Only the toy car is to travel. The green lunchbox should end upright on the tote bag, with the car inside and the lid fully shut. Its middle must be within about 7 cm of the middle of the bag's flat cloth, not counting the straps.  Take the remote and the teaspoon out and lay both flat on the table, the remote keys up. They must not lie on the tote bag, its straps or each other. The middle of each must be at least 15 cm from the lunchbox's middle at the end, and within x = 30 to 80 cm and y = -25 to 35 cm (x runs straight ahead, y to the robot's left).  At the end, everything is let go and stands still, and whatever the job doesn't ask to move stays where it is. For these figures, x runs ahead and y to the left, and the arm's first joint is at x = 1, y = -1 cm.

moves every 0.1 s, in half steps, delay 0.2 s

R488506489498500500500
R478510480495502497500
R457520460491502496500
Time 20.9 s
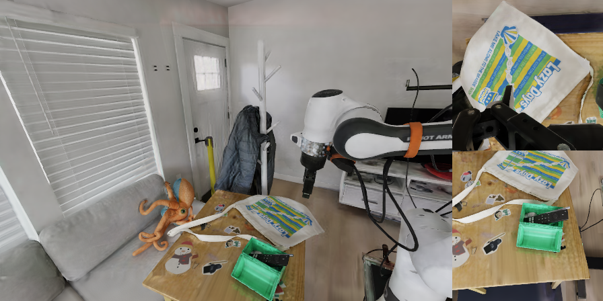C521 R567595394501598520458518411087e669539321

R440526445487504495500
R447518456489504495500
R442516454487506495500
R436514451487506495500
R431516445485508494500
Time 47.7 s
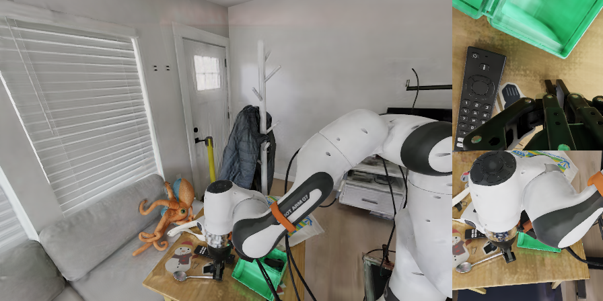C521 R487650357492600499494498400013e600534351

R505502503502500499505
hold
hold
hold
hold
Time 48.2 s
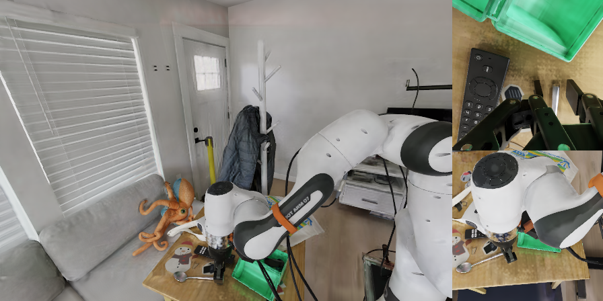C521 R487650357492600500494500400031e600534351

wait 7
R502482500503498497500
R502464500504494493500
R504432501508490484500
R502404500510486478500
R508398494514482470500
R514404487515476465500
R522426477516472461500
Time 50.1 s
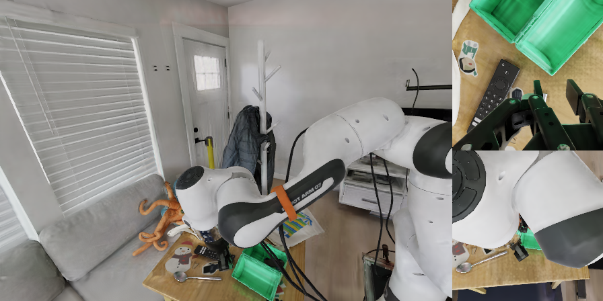C521 R496629355519597518513516402031e599534348

R530496462516470453500
R531494460516470453500
R531494460514470452500
R531492460514470452500
R533492461514470452500
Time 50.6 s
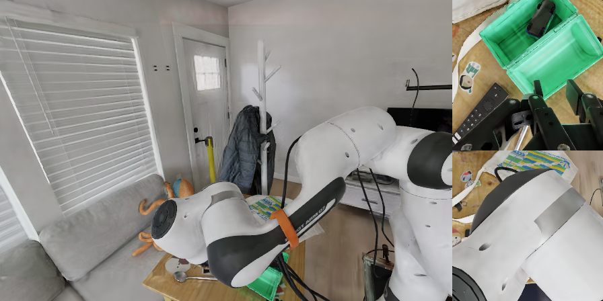C521 R506626348541583538537523410031e590539344

R533492459514470452500
R533494459514472452500
R534494457516472453500
R533496459517472451500
R533498461517472451500
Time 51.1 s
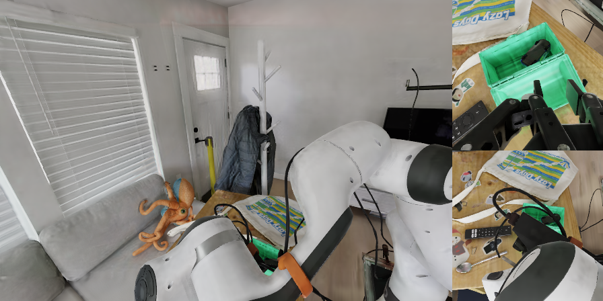C521 R515623342554563556557521421031e583544339

R532506465515472450500
R530514471515472450500
R523526481513476456500
R517532492510482461500
R511534499508486467500
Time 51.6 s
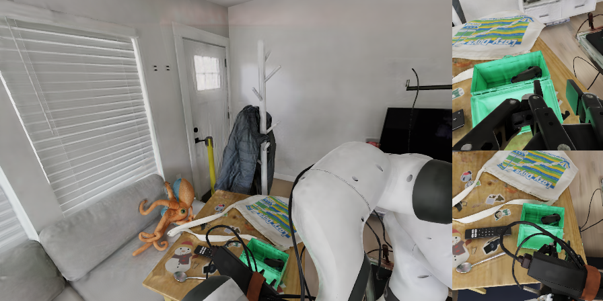C521 R523623337557540572574513434031e578549333

R508530502505488472500
R506522500503492478500
R504518499503492482500
R505516497503494482500
R505518497503492482500
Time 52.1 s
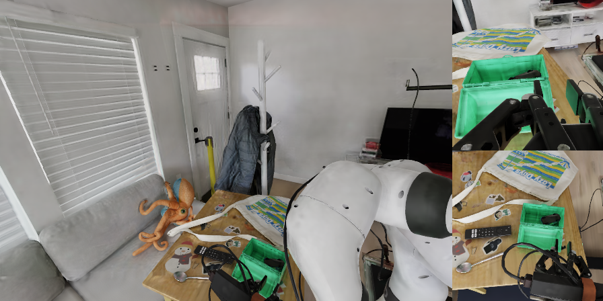C521 R525628338556527578580507441031e574554330

R507520498503492482500
R505518497502494484500
R503512497499496487500
R501508494499498489500
R501504494498498491500
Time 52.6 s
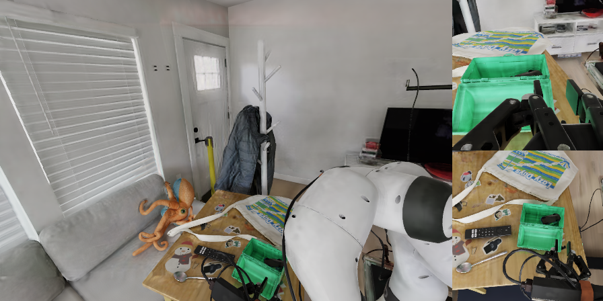C521 R526630338554523581582504443031e573555330

R501504494498498491500
R501504494498498491500
R501504494498498491500
R501504496
hold
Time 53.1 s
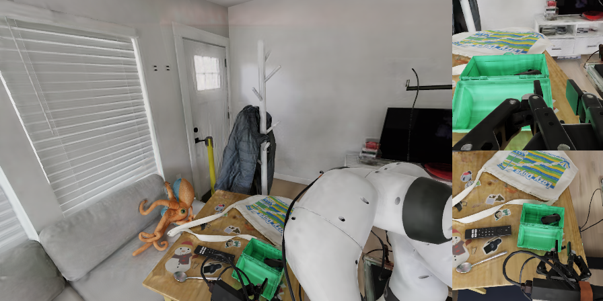C521 R526631338554522581583502444031e572556330

hold
hold
hold
hold
R497498497
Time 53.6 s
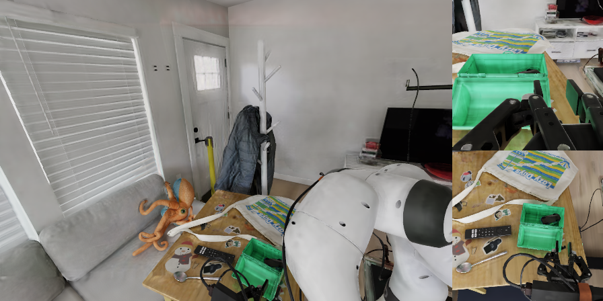C521 R526631338554521582584499445031e572556329

hold
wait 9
R505510505
R507522512
R510534517
R511542521
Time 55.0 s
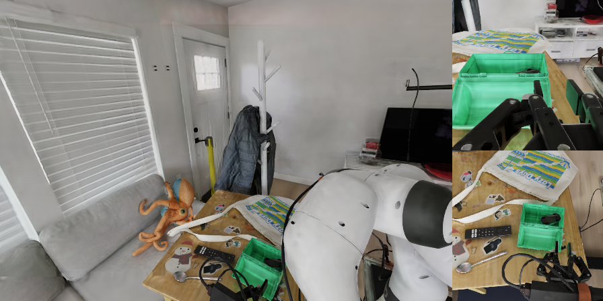C521 R526631338554521581583499445031e572557329

R511540521
R513538522
R513534520
R512532519500500506500
R512528518500500506500
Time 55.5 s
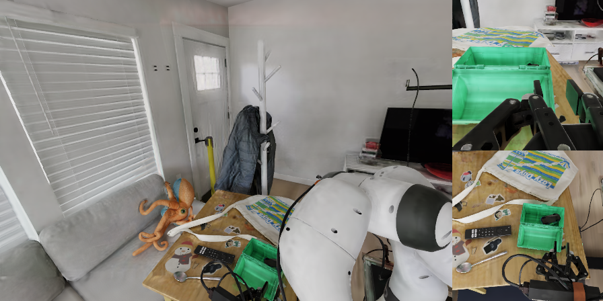C521 R526636339555519581583497445031e570559329

R512530518500500506500
R512530518498500508500
R512530518498500508500
R511524515498500508500
R509518513499500506500
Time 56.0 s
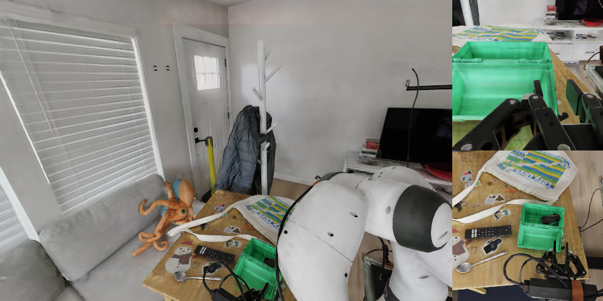C521 R527639341555519581583498445031e570559329

R510514511499500506500
R508512510499500506500
R508512510499500506468
R508512510499500506468
R508510510499500506471
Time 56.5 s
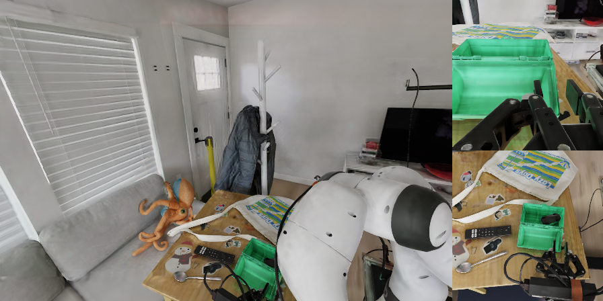C521 R527640341555519581583498445031e570559330

R508504508499500504481
R507498504499500504490
R504498501498500501490
R502498499498500501490
R503498497
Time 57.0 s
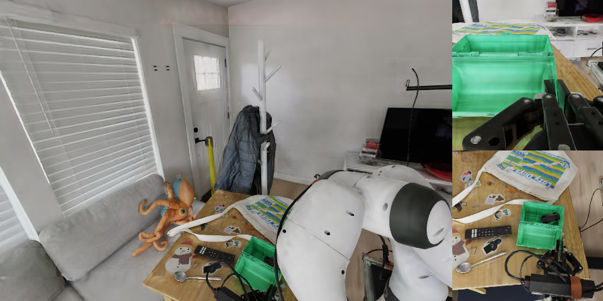C521 R528642343555520581583500444009e570559330

hold
hold
hold
hold
hold
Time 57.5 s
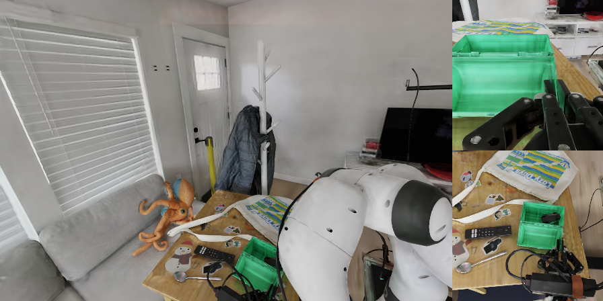C521 R529642343554522581583500445009e571557331

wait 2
R500490498497500503491
R499482498492500506491
R497472497480500513491
R496464499472500520491
R498462501463498526491
R499460506458498528491
R500462508453496529491
R503464511453494529491
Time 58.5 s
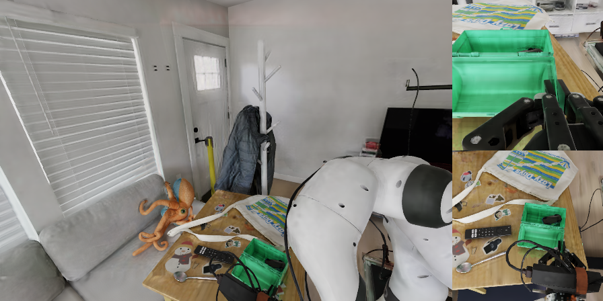C521 R528639340553539576582501442009e578550334

R505466512453492529491
R509468513455492530491
R511468515455492532491
R512468518455492532491
R512468519455490532491
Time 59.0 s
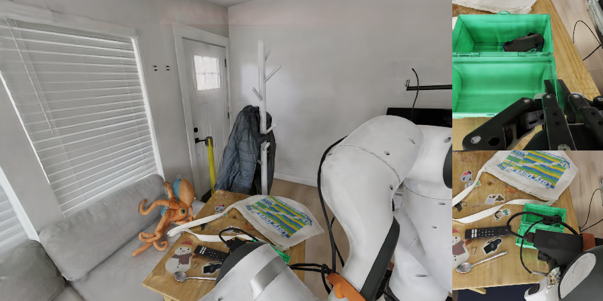C521 R526634339542569558581500441009e597536339

R513468520455490532491
R513470522455490532491
R515470522456490534491
R514472524456490534491
R514472524456490534491
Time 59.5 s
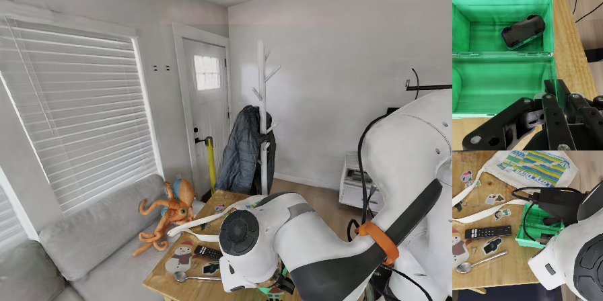C521 R527630340526591533581499441009e620528338

R516474525456490534491
R515474522456490534491
R515478522456490536491
R515478520456490536491
R516482517458490537491
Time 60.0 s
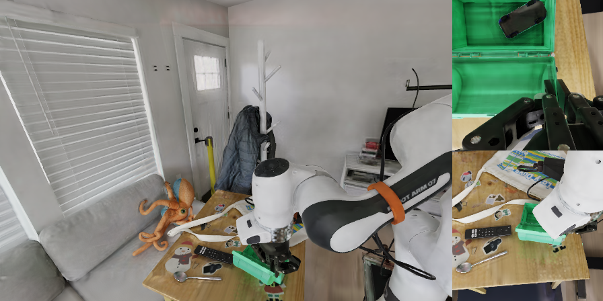C521 R528627343508599507580498440009e639527337

R517482515458488537491
R516484510458488537491
R514484510458488537491
R514486510457490539491
R514488510457490539491
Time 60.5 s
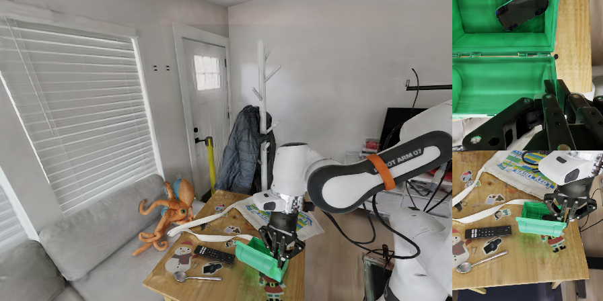C521 R531624347484596475580498440009e655530339

R512490509457490539491
R512490509457490539491
R510492509457490539491
R510494509457490539491
R510496509457490539491
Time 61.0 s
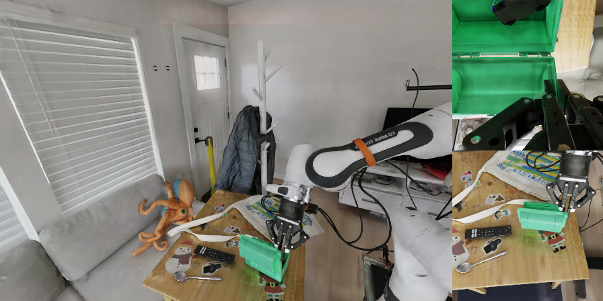C521 R533623350467581451580497440009e663532345

R510496509457490539491
R511498507460490537491
R507500506464490534491
R502502507473490526491
R498506508477490525491
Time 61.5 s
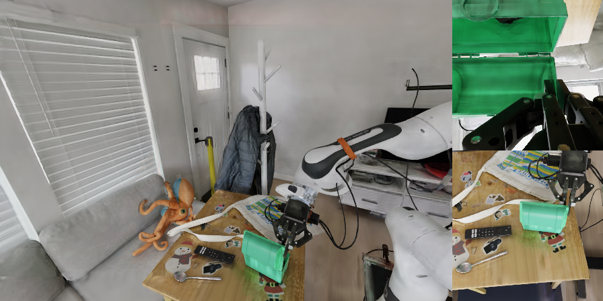C521 R536623353451554432580497440009e666534353

R498508510478490523491
R497510512480490522491
R497510514482492520491
R492506515492492515491
R490504514499492510491e447484507
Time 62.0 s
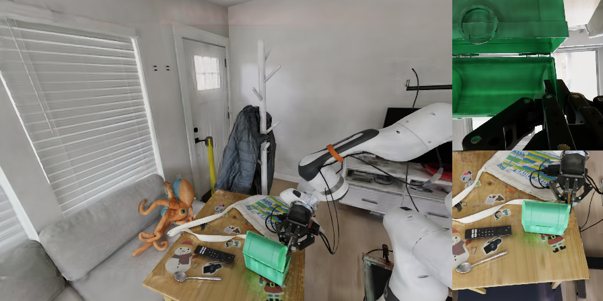C521 R538624353445530422581497441009e662533360

R490500514504492507491e456486501
R490498514505492505491
R491498512507492506491
R493498513507492506491
R493500511505494505491
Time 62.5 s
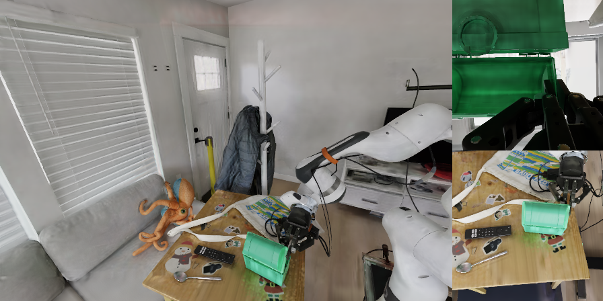C521 R538625354444525421581497442009e657532362

R496502507503496503491
R497504503
R500502500
hold
hold
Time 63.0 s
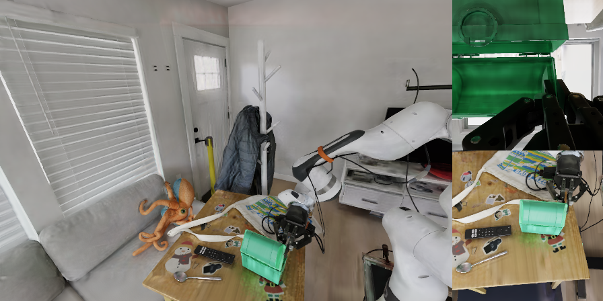C521 R537625355446526420583500444009e654531362

R502496499
R502496499
R502496499
R502496499
R502496499
R503496497
R501496496500500500531
R501498496500500500531
R503498497500500500530
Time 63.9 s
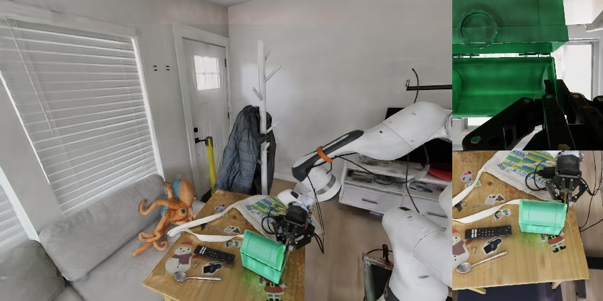C521 R537625356446526420583500444009e653531362

R503502497500500498521
R503504497500500498512
R502506499
R502506500
R501506502
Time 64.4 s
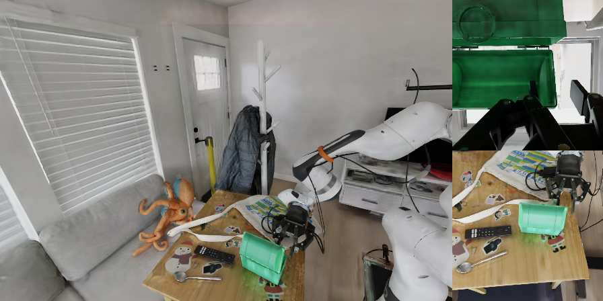C521 R537624355446525420583501444040e654531362

R499504504
R499504504
hold
hold
hold
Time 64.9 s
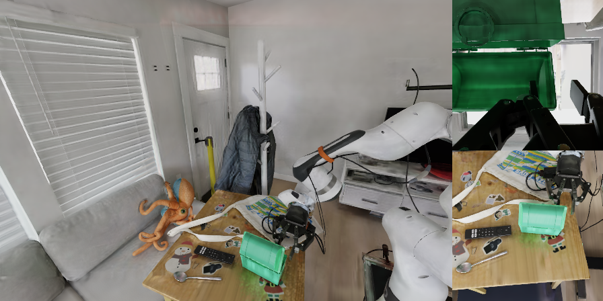C521 R537625355446525420583500444040e654531362

R503506505512500493540
R506512510523500483540
R513516520535500476540
R520516528542500474536
R526516537544502472527
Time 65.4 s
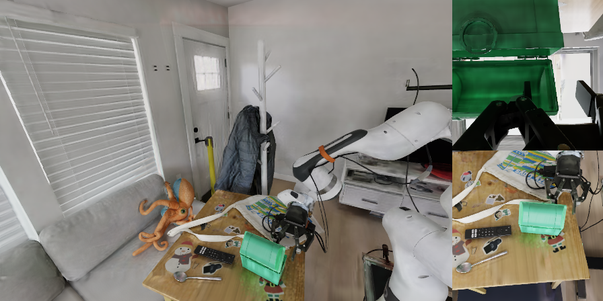C521 R537627356448534422583499444056e656532361

R531516541544502472517
R531510541532516471508
R529504540520530470500
R526496536510540469500
R525490531506544468500
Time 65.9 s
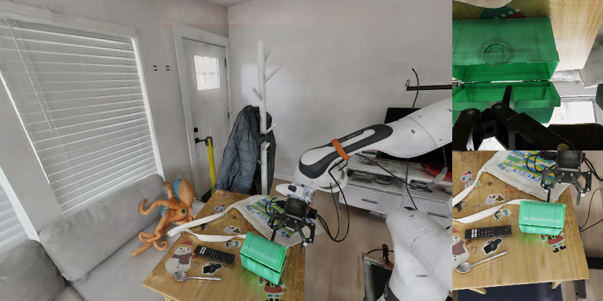C521 R541630364455562436581499442087e663533353

R518482525506546468500
R512476519506548468500
R503474511506548468500
R498472508504548468500
R493474502505548466500
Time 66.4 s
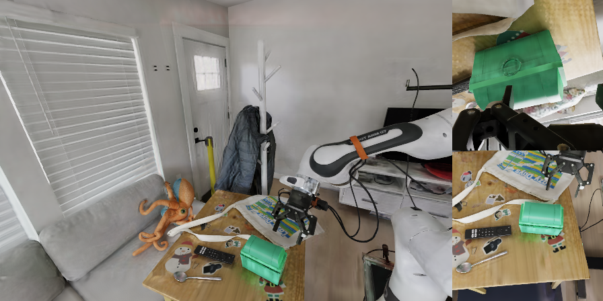C521 R542625370453574453560489421087e669535342

R487476501505548466500
R480476499505548466500
R474478497505548464500
R470482496505548464500
R468486496503546464500
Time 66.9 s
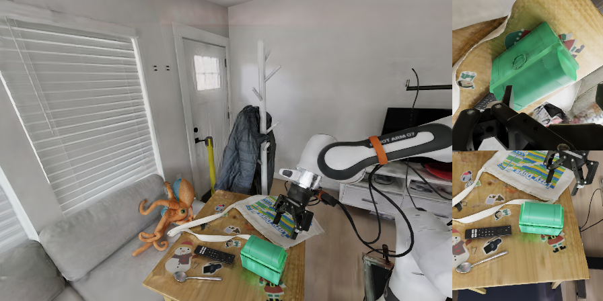C521 R539619370455584470530483406087e670536332

R465494493502546461500
R465502493500546461500
R463510493500546459500
R463514491498544458500
R473518493496532466500
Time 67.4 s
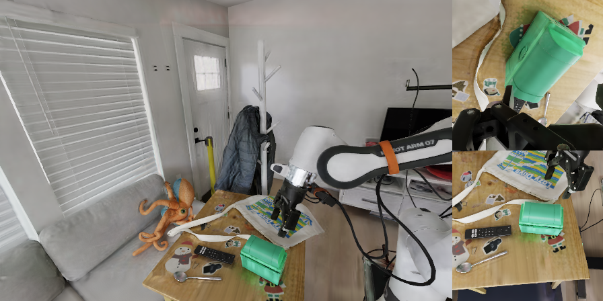C521 R534613369464592488497486401087e664535325

R475520494496528468500
R478520497495528470500
R481520495495528470500
R479520493496530468500
R482522491494534466500
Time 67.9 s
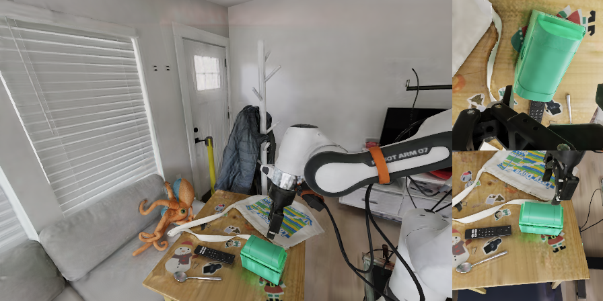C521 R529613368475597497474490404087e654532323

R484520492494530467500
R485520494494532467500
R489520495494534466500
R493518494495524472500
R493518494493514480500
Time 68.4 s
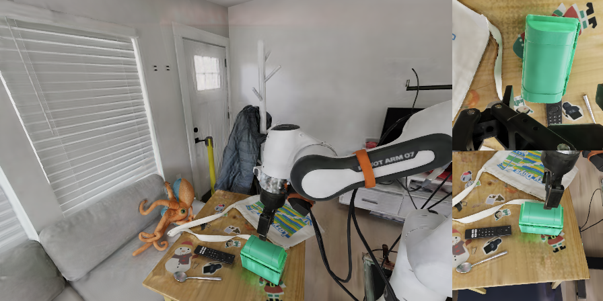C521 R526614368489599503452497413087e645530325

R498516493492506483500
R501516494491502485500
R504514493491500487500
R504516493493498488500
R501514494492498490500
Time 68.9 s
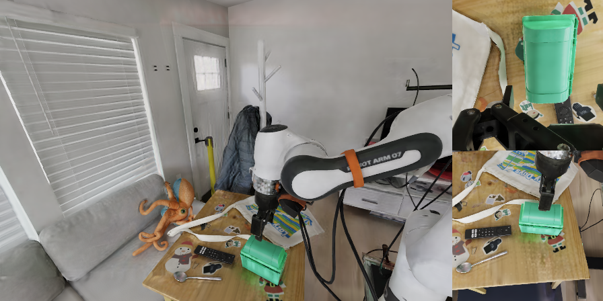C521 R525615368495600504444500417087e640529327

R499510496495498495500
R497504497
hold
hold
R503498497
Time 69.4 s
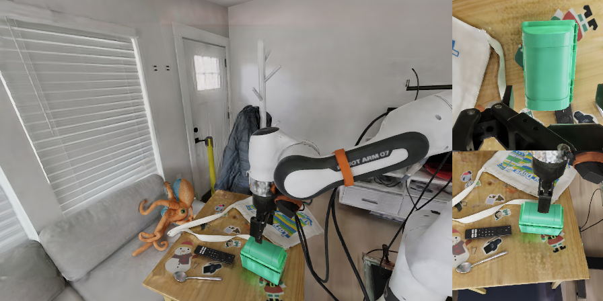C521 R525617367500600501444501417087e637528328

R504498499
R504500499
R504500499
R504500499
R504500499
R504500499
R502516499
R502532499500498500500
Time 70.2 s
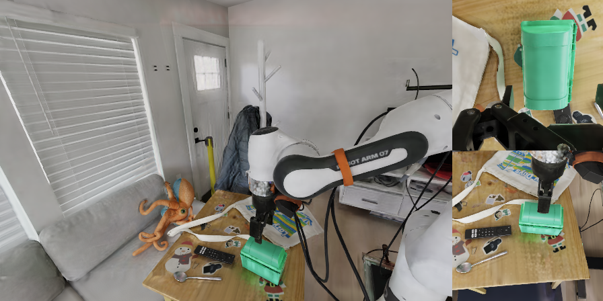C521 R525616367500600500445501417087e636528329

R500554498
R494572499500496502500
R490580498
R488584499
R486582498
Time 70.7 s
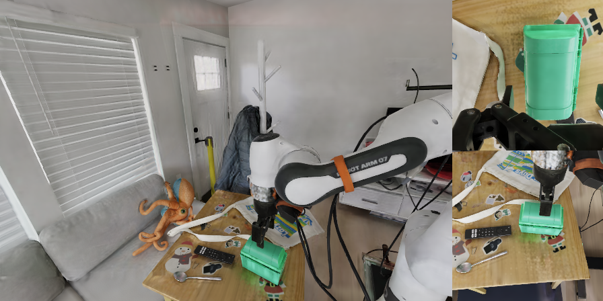C521 R526622367501600501446501416087e636528329

R486578497
R486574497
R486570497
R488560497
R488552499
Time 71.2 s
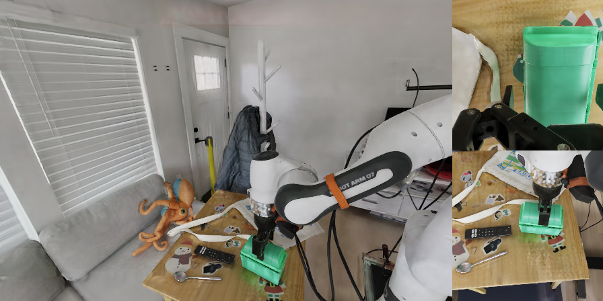C521 R526634367501600500446501416087e633528331

R488536499
R488524499
R488516499
R488512499
R492510500502500500460
